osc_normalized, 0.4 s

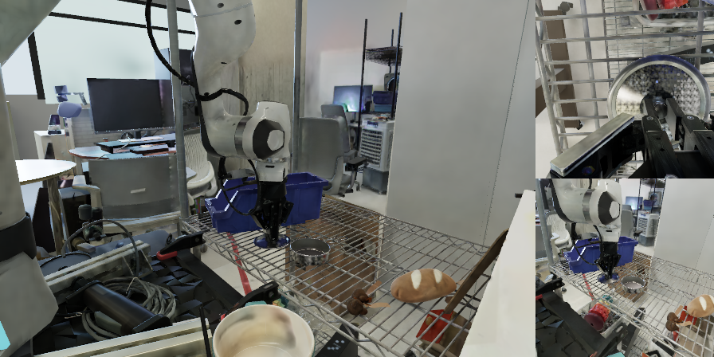R 553 136 -12, 0 0 -100, 100 5 0, 16. Camera 73 -496 352, 57 78 -25, 80 -59 0

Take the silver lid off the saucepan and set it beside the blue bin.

[0.001, 0.001, -0.001, 0.000, 0.000, 0.000, 1.00]
